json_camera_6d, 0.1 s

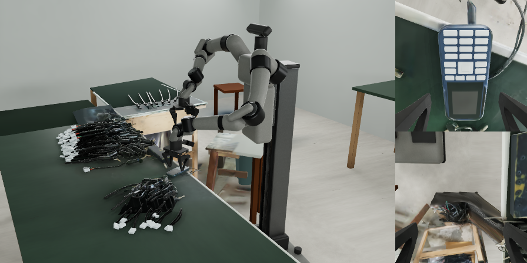R -68 -46 2076, -1 95 32, -93 11 -34, 89. L -98 161 1867, 0 94 33, 78 21 -59, 71. Camera 829, 0 -94 -34
{"right": {"position": [-0.068, -0.046, 2.076], "rotation": [0.355, 0.306, -0.883, -0.935, 0.108, -0.339], "gripper": 0.089}, "left": {"position": [-0.098, 0.161, 1.867], "rotation": [0.625, -0.254, 0.738, 0.780, 0.209, -0.589], "gripper": 0.071}}

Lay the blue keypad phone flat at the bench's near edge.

{"right": {"position": [-0.068, -0.046, 2.076], "rotation": [0.355, 0.306, -0.883, -0.935, 0.108, -0.339], "gripper": 0.089}, "left": {"position": [-0.096, 0.169, 1.874], "rotation": [0.634, -0.261, 0.728, 0.773, 0.213, -0.598], "gripper": 0.072}}
